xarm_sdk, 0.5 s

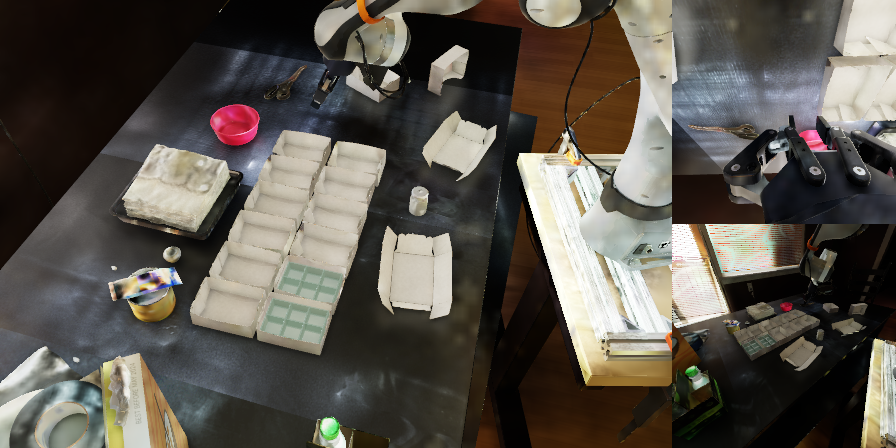R 606 -362 114, 38 -12 -92, 33 95 1, 34. Camera 580 717 916, -1 -65 -76, -100 1 0
arm.set_servo_cartesian([606.3, -361.5, 113.6, 179.6, 23.4, 160.8])
arm.set_gripper_position(328)

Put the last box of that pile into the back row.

arm.set_servo_cartesian([511.6, -506.1, 111.8, 177.3, 8.3, 145.7])
